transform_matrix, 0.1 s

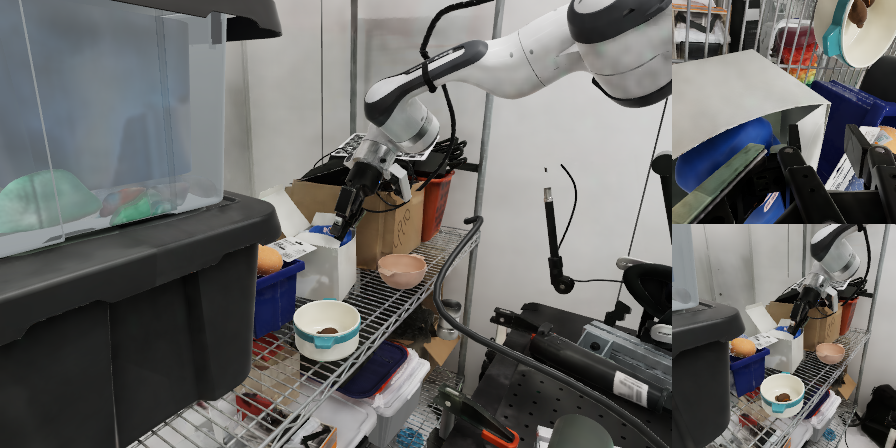R 715 -83 161, 5 63 -78, -30 75 59, 37. Camera 185 579 453, 60 -74 -30, -78 -63 0
matrix: -0.952 -0.301 0.048 0.715 -0.207 0.753 0.625 -0.083 -0.224 0.586 -0.779 0.161; gripper: 0.037

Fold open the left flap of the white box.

matrix: -0.950 -0.305 0.065 0.719 -0.207 0.772 0.602 -0.084 -0.234 0.558 -0.796 0.153
